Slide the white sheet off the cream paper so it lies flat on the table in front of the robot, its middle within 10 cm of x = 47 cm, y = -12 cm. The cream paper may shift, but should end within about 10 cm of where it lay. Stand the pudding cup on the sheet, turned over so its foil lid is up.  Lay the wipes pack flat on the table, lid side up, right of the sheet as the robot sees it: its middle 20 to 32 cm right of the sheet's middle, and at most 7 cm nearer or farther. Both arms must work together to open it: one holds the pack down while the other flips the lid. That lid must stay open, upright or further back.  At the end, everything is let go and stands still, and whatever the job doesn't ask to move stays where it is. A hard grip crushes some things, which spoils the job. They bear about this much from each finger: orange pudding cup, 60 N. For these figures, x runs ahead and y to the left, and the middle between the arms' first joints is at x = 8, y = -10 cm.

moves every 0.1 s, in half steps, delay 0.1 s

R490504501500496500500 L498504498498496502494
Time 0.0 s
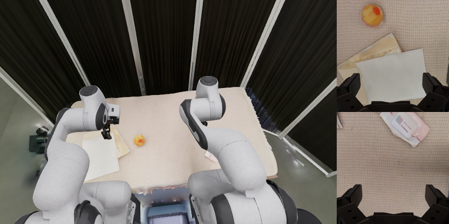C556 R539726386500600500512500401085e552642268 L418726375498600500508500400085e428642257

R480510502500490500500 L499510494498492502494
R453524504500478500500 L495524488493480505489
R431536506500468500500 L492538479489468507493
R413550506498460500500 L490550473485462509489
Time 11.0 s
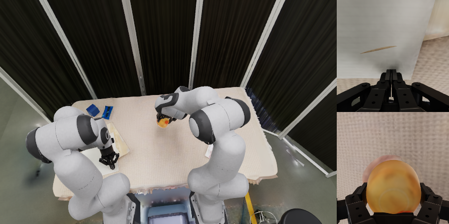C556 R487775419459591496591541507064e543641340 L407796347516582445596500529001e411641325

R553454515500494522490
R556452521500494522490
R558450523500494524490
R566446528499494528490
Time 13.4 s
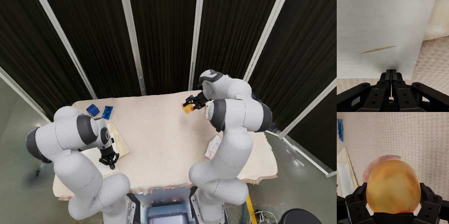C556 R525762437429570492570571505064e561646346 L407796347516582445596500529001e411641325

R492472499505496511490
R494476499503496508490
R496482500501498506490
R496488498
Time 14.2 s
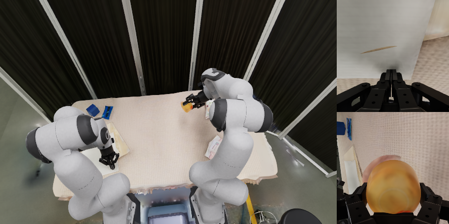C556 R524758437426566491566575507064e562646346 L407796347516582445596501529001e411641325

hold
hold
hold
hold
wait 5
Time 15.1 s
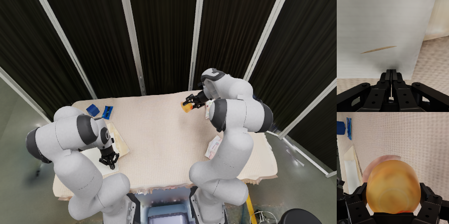C556 R524758437426566491566575507064e562646346 L407796347516582445596501529001e411641325

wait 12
L502498496
L507498491
L516498477502500500499
L528496462
L537496449504500500499
L546494436
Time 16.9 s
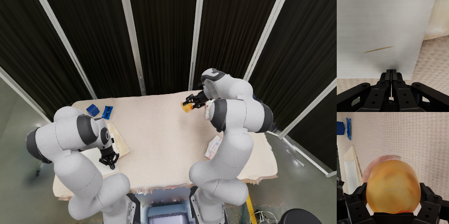C556 R524758437426567491566575507064e562645346 L407796347516582445596501528001e411641324

L546492434
L544492440502496498499
L534492455
L525492468
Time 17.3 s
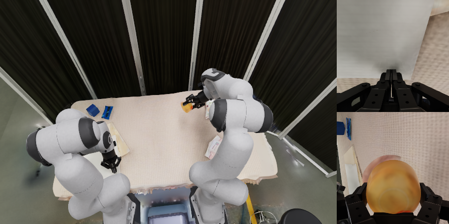C556 R524758437426567491566575507064e562645346 L411796341515583446596501528001e414639321

L518480478
L516468481
L499458488502506500514
L482450494502514498505
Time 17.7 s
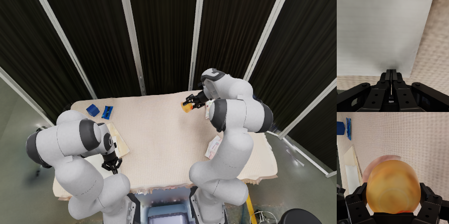C556 R524758437426567491566575507064e562645346 L412796339516583446596501529002e415638318

L470456495500520498508
L464464495498522498500
L463472493496520498500
L465478491494518495500
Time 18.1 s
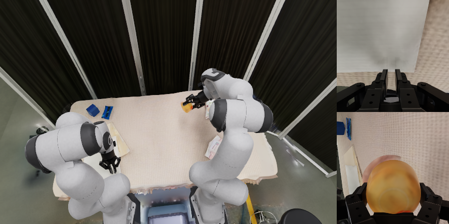C556 R524758437426567491566575507063e562645346 L409792340511584447597501522012e417636314

L467480493494516495500
L474482494494512495500
L476484494494510495500
L474486494494510495500
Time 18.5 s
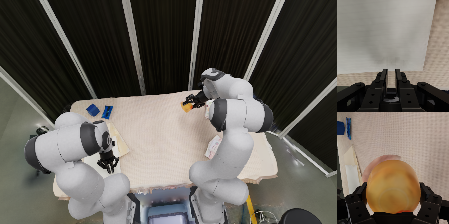C556 R524758437426567491566575507063e562645346 L406792340508584446599502517012e417636314

L470486493494512495500
L474488494494510495500
L480488494494508495500
L487490493494506495500
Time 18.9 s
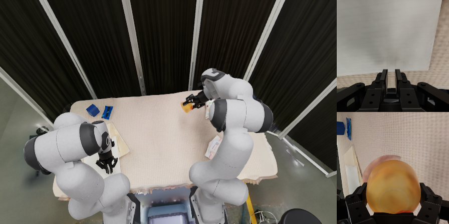C556 R524758437426567491566575507063e562645346 L404791340506584446599502513012e417636314

L489490493494504495500
L489492491494504495500
L500500500500500500500
hold
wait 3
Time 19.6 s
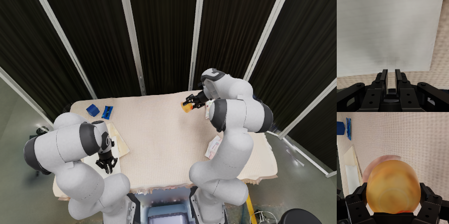C556 R524758437426567491566575507063e562645346 L404792340505584446599502513012e417636314

hold
hold
hold
hold
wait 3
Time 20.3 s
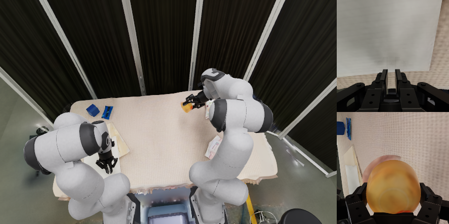C556 R524758437426567491566575507063e562645346 L404792340505584446599502512012e417636314

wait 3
L492500499498500500500
L482506496496500498500
L468512497492502497500
L454516498488504495500
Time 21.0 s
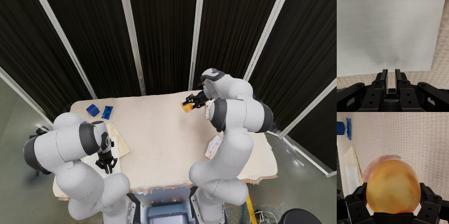C556 R524758437426567491566575507063e562645346 L403792339506584446599502513012e416637314

L456522500490504495500
L464526499490502495500
L476526498492502495500
L484524499494504495500
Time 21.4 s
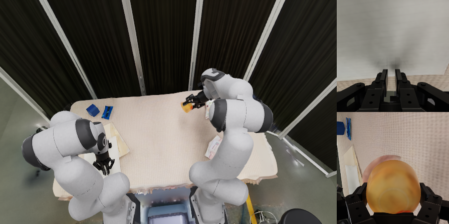C556 R524758437426567491566575507063e562645346 L399795338506582443599501513012e412638318

L488520499
L490518501
L490514503
L490514503
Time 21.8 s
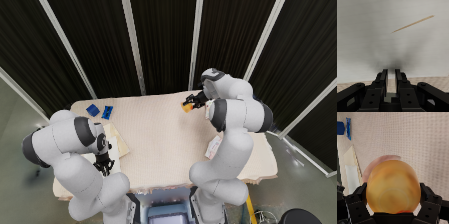C556 R524758437426567491566575507063e562645346 L398796337507581441599501512012e410640321

L500516502
L512516503
L541516508
L571516511
L571516511
L591516514502500498500
L601514515
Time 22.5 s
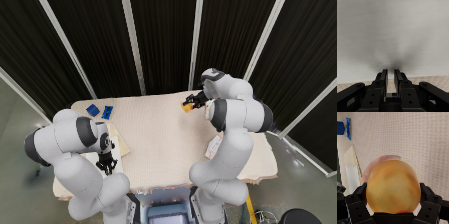C556 R524758437426567491566575507063e562645346 L403796338505581441599501511012e412640322

L599514513506498497500
L605516514506498499500
L609516516508498499500e533502513
L615516517508498499500
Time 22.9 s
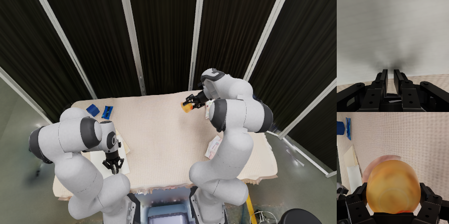C556 R524758437426567491566575507063e562645346 L414796340506581441599501511012e415640323

L617516517508500499500
L613516516508500499500
L611516518510498497500e531506517
L632516526510498497500
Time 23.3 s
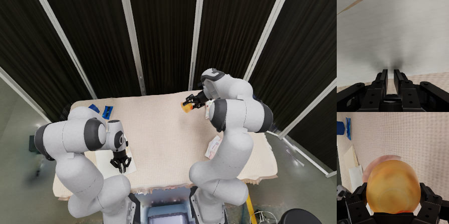C556 R524758437426567491566575507063e562645346 L425796342505582442599501511012e419639323

L626516528510500499500
L604516528510500499500
L599518533510498497500
L599518541508498497500
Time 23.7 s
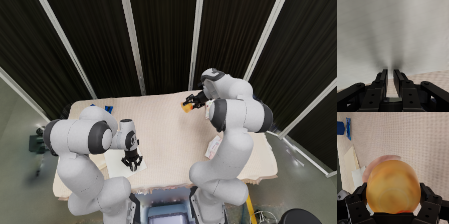C556 R524758437426567491566575507063e562645346 L440796345504584445599502510012e424639323

L592520543509496495500
L600520547509496495500
L606522548509496495500
L602522548509496495500
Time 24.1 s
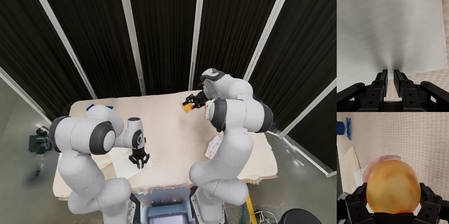C556 R524758437426567491566575507063e562645346 L451796349503586449599503510012e427640325

L608524548509498495500
L612524548509498495500
L604524546509496495500
L608524546509496495500
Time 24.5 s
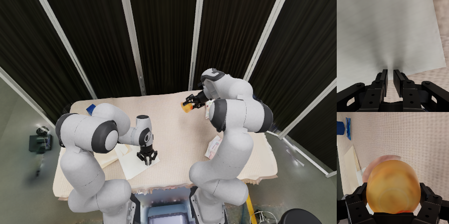C556 R524758437426567491566575507063e562645346 L463797355502588452599503510012e429642329

L608520550509498495500
L602522548509498495500
L604522548509500495500
L602524548508500497500
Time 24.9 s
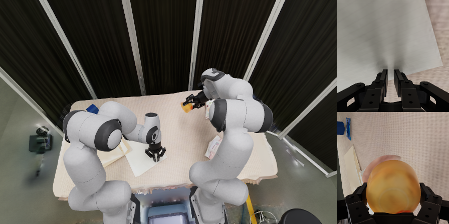C556 R524758437426567491566575507063e562645346 L476797360503590456599502511012e432644332

L594524547508500497500
L598522547508500499500
L600524549508500499500e544540548
L592526547506500499500
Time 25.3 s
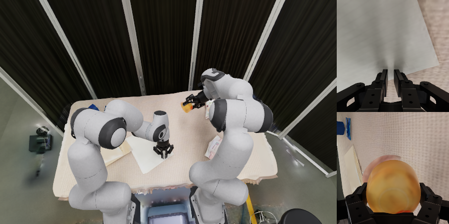C556 R524758437426567491566575507063e562645346 L488797366504592460599501511012e435647336

L583528542506500499500
L571530537
L559530534504500498500
L551528533
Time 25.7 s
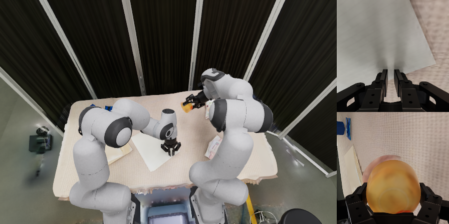C556 R524758437426567491566575507063e562645346 L499797370504593463599501512012e439650339

L543524530504500500500
L545528530e529532531
L549530531
L544530526
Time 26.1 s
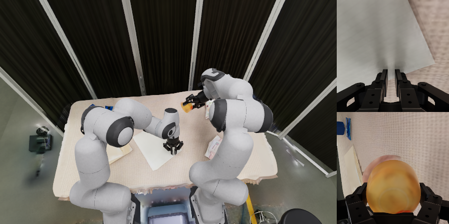C556 R524758437426567491566575507063e562645346 L503797372504593464599501512012e441651340

L536528523502502498500
L532528523
L528528521
L522528518
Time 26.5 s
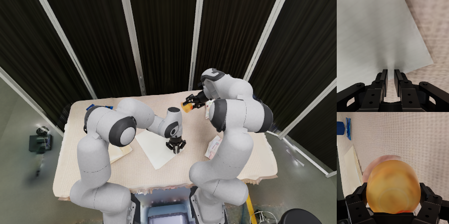C556 R524758437426567491566575507063e562645346 L507797374504593465599500512012e443652342

L519528516
L515526513
L513526513
L500500500500500500500
hold
L500498500
L498496498
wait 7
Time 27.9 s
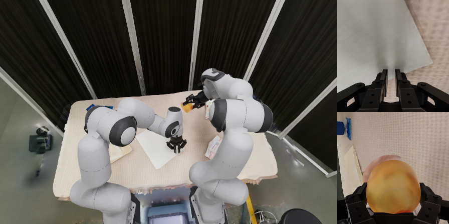C556 R524758437426567491566575507063e562645346 L508797374505593465599500513012e443653342

hold
hold
hold
hold
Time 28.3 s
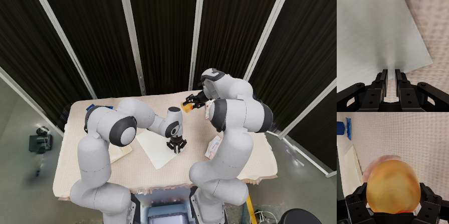C556 R524758437426567491566575507063e562645346 L508797374505593464599500513012e443653342

hold
hold
L500498504
hold
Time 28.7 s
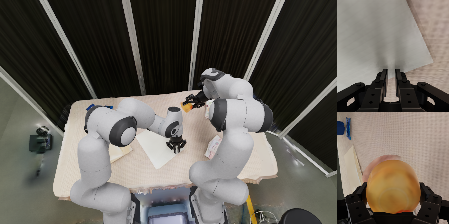C556 R524758437426567491566575507063e562645346 L507796374504593465599500513012e443652341

hold
hold
hold
hold
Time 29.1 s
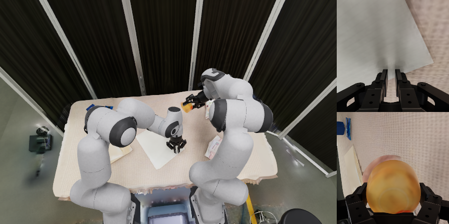C556 R524758437426567491566575507063e562645346 L507796374504594465599500512012e443652341

L502490500498496498500
L502480500496494498500
L497458510495484493513
L492438517491478489513
L485426535487468485522
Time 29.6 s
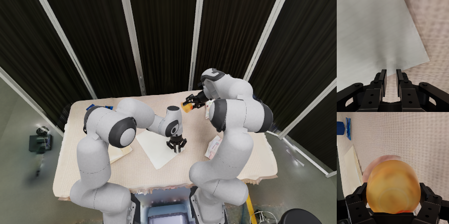C556 R524758437426567491566575507063e562645346 L508794375508593464598498517019e442651340

L476422546486462483513
L473426556484458480523
L472432562482456478514
L476436564480456478522
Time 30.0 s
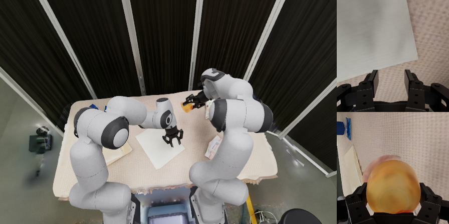C556 R524758437426567491566575507063e562645346 L505783382524589461592491537040e436647336

L480438566480456478516
L484438567480456478519
L486436567480456476511
L486436567480456476520
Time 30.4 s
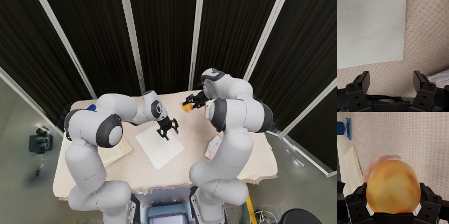C556 R524758437426567491566575507063e562645346 L501774392543582462579486559064e430646335

L484434569480456476511
L486436569480456478515
L485436571480456478506
L498440570478454478500
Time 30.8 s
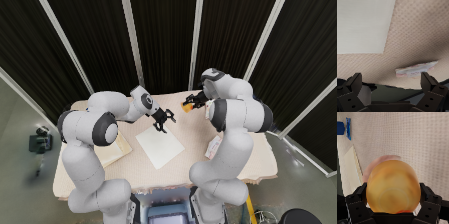C556 R524758437426567491566575507063e562645346 L498765403562572468561482577082e426645335

L508442571478454480500
L524446570476452480500
L538448572474452480500
L545450574474452478500
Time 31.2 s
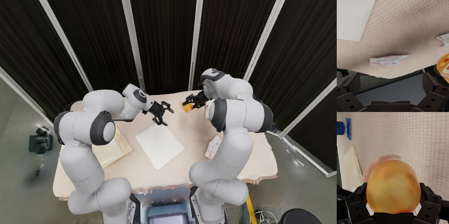C556 R524758437426567491566575507063e562645346 L499756413576562479539483590085e424645335

L547456577476452478500
L545464578476454480500
L539472574478458482500
L534480567479464486500
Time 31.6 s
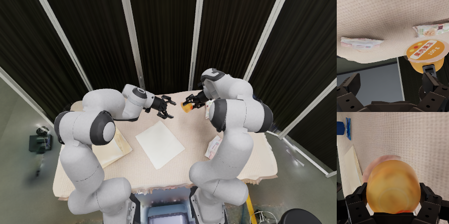C556 R524758437426567491566575507063e562645346 L506747422586551492516488598085e424645335

L529486559483470488500
L523490552485474491500
L520494544487478491500
L516496540487480493500
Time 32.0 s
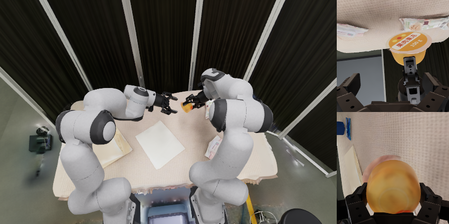C556 R524758437426567491566575507063e562645346 L509744428589545501503492600085e424646336

L515500536486484495500
L511502531488486495500
L511502531490486495500
L513502531490486495500e503512516
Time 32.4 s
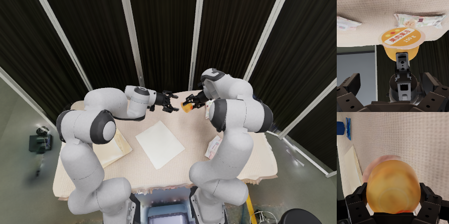C556 R524758437426567491566575507063e562645346 L511742432590542506496496600085e424646337

L513502529490486495500
L512504525490490497500
L506508521492492499500
L502510520492494501500
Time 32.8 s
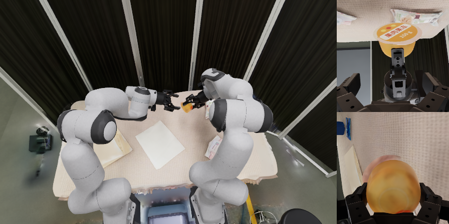C556 R524758437426567491566575507063e562645346 L513740433591540509492497600085e425646337

L500512520492494501500
L502512518492494501500
L503512516494496501500
L503510514494498501500
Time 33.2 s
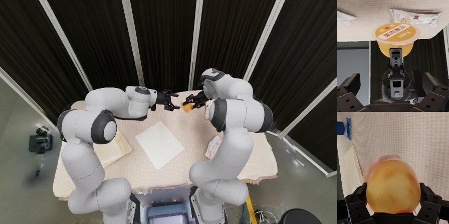C556 R524758437426567491566575507063e562645346 L513741434591540510490498600085e425647337

L503508510
L501506506
L500504502
hold
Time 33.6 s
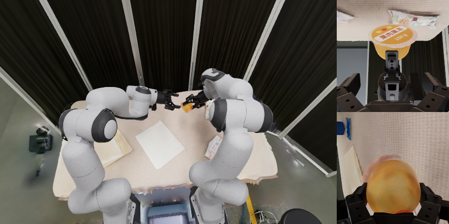C556 R524758437426567491566575507063e562645346 L513742436591540510489501599085e424648339

hold
L498498496
L498498496
L498498496
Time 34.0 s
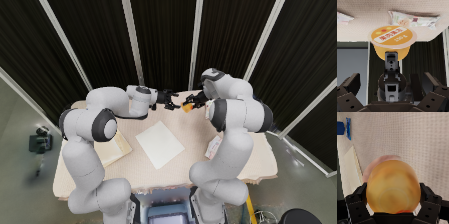C556 R524758437426567491566575507063e562645346 L513742436591541509490501599085e424648340

L498498496
L498498496
L498498496
L498498496
L498498496
L498498496
L498498496
L498498496
L498498496
L498500496
L498500496
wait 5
L510508503
L518516504498498498500
L539534508498496500500
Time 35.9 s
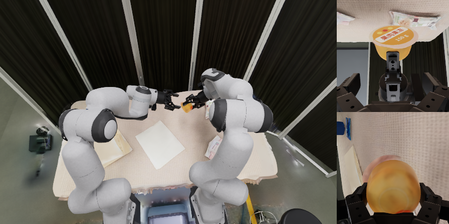C556 R524758437426567491566575507063e562645346 L513742435591541509490501599085e425648339

L555550513496492500500
L553548517496492498500
L554548521498494496500
L548544526500494496500
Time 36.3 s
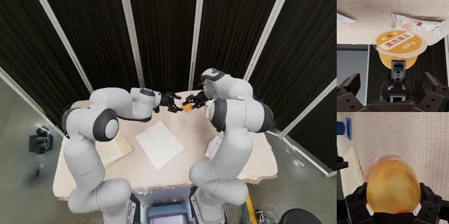C556 R524758437426567491566575507063e562645346 L518747434590543509488503599085e426650341

L543542532502494496500
L533534531504496496500
L531530529504498496500
L527528529504498496500
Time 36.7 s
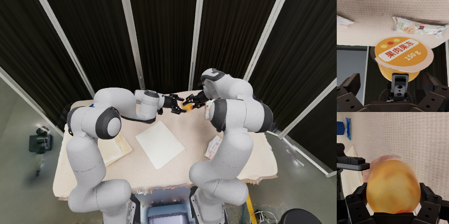C556 R524758437426567491566575507063e562645346 L523751434590543510487505599085e427653345

L526528526504498496500
L526528524506498497500
L526528524506498497500
L526528522506498497500
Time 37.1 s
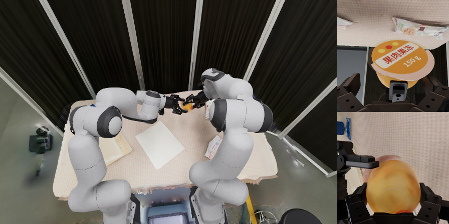C556 R524758437426567491566575507063e562645346 L524754435590542509487505599085e427655347

L526530520504498496500
L524526520504498496500
L522524518
L520520518504498498500
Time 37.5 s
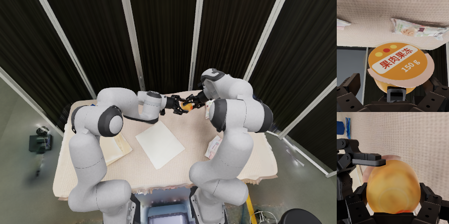C556 R524759437426567491566575507063e562645346 L526755436590542510487505599085e428656349

L517518516
L517516516
L515516515504498498460
L513514515504498498460
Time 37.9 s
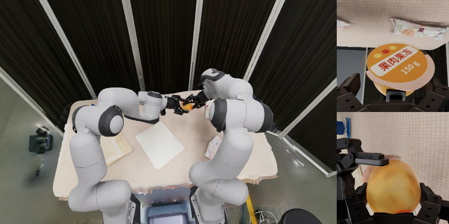C556 R525759437426567491566574507063e562645346 L527756436590542510487504599083e428657350

L509512511502498498460
L506510503502500498460
R494496499 L504508498500500500460
R492494499 L502506498500500500460
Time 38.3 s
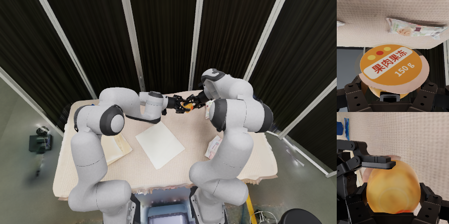C556 R526759437426567491567574507063e562646346 L528757438590541512486503599062e428658351

R490492499 L502506498500502500460
R490494499 L502506498500502500460
R490494499 L502506498
R490494499 L502506498
R490494499 L502506496
R490494497 L502506496
R490494497 L502508496
R490494497 L502508496
R490494497 L502508496
R490494497 L502508496
R490494497 L502508496
R490494497 L502508496
R490494497 L502508496
R490494497 L502508496
R490494497500500502522 L502508496
